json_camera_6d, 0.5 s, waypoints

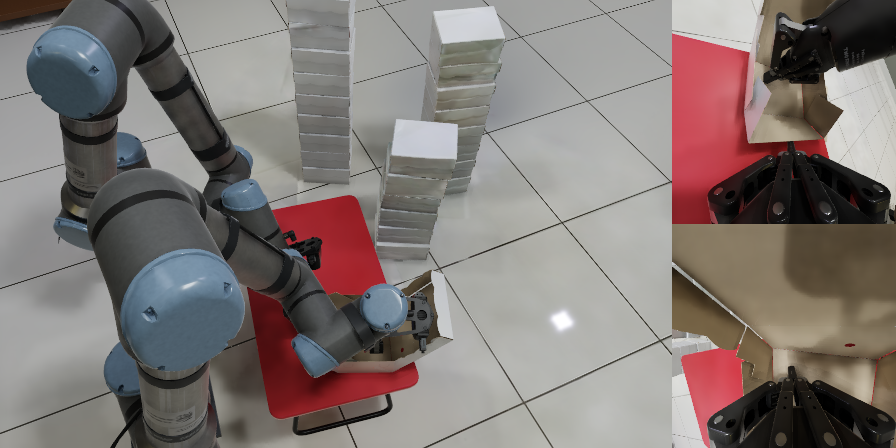R 78 210 1185, 0 26 97, 2 97 -26, 1. L -58 211 1145, 38 87 32, 0 34 -94, 0. Camera 1088, 0 -60 -80
{"right": {"position": [0.078, 0.210, 1.185], "rotation": [1.000, -0.016, 0.003, 0.016, 0.965, -0.261], "gripper": 0.001}, "left": {"position": [-0.058, 0.211, 1.145], "rotation": [0.926, -0.356, -0.126, 0.004, 0.343, -0.939], "gripper": 0.000}}

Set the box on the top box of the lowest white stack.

{"right": {"position": [0.077, 0.212, 1.186], "rotation": [1.000, -0.015, 0.005, 0.016, 0.964, -0.265], "gripper": 0.000}, "left": {"position": [-0.011, 0.202, 1.133], "rotation": [0.925, -0.357, -0.127, 0.003, 0.344, -0.939], "gripper": 0.000}}
